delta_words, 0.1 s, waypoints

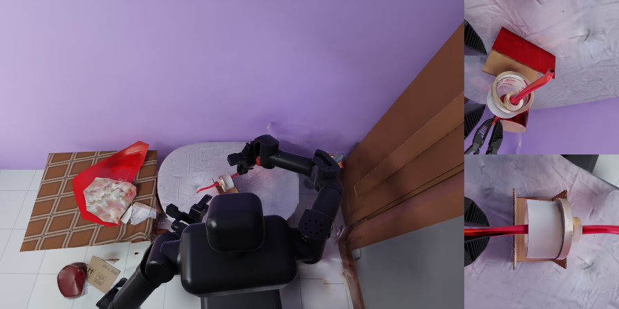R 25 1264 549, -27 95 -14, -45 0 89, 10. L -137 1238 379, 38 61 70, 26 -79 55, 56. Camera 1440, -1 89 46, 100 2 0

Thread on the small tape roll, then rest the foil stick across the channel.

R down 30 ccw 1 tipright 1 close 10 L right 0 open 1
